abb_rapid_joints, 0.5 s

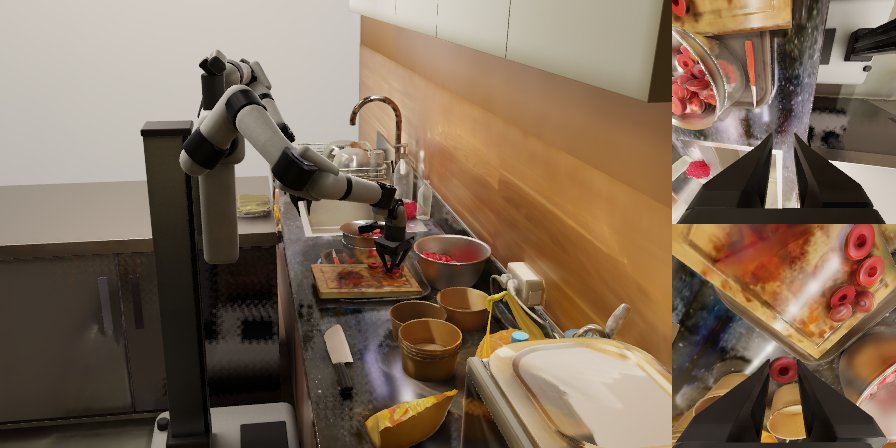R joints -50 50 -63 -97 -24 -6 -67, 441 -157 106, -1 10 -100, 74 67 6, 32. L joints -73 72 -104 -143 11 58 -23, 232 173 159, 13 1 -99, -99 -1 -13, 24. Camera 61 -1807 846, 13 93 -34, 99 -14 0
T_ROB_R: MoveAbsJ [-49.6,50.4,-62.8,-97.0,-24.3,-6.0,-66.7], vmax, fine, tool0;
T_ROB_R: g_MoveTo 31.6;
T_ROB_L: MoveAbsJ [-73.4,72.5,-104.1,-143.4,11.4,58.3,-23.4], vmax, fine, tool0;
T_ROB_L: g_MoveTo 24.4;

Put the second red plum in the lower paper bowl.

T_ROB_R: MoveAbsJ [-47.7,55.7,-54.5,-79.6,-33.9,-29.6,-59.0], vmax, fine, tool0;
T_ROB_R: g_MoveTo 31.2;
T_ROB_L: g_MoveTo 24.2;
